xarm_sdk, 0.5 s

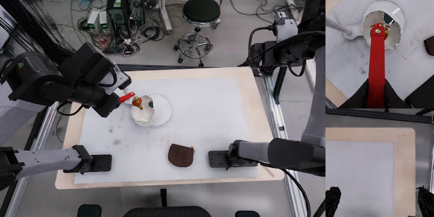R 275 -353 315, 47 1 -88, 0 -100 -1, 94. L 156 133 275, 23 -23 -94, -69 -72 1, 16. Camera -70 -19 737, 40 0 -92, -3 -100 -1
right.set_servo_cartesian([275.4, -353.2, 315.2, -179.7, -27.8, -0.1])
right.set_gripper_position(850)
left.set_servo_cartesian([156.1, 133.0, 274.6, 179.3, -19.2, -43.4])
left.set_gripper_position(145)

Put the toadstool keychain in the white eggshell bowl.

right.set_servo_cartesian([275.2, -353.1, 315.3, -179.7, -27.8, 0.0])
left.set_servo_cartesian([190.9, 121.4, 218.4, 179.9, -6.1, -44.9])
left.set_gripper_position(88)
